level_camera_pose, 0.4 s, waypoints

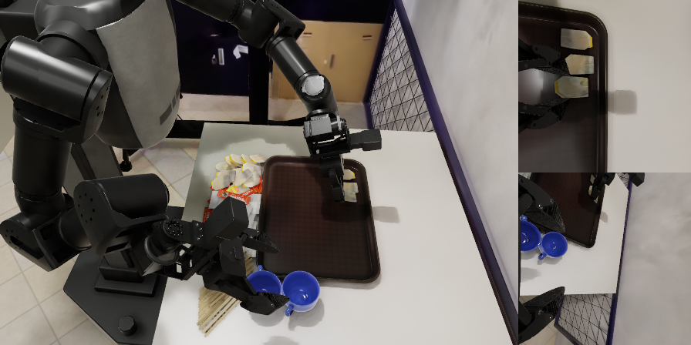R 50 652 339, 79 60 13, 16 0 -99, 92. L 233 852 694, 33 95 -2, -8 1 -100, 40. Camera 886, 0 74 67, 100 0 0
R513663335579560513516500401092 L558713423533595498492501400040

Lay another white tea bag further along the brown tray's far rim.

L560716423533595498493501400029
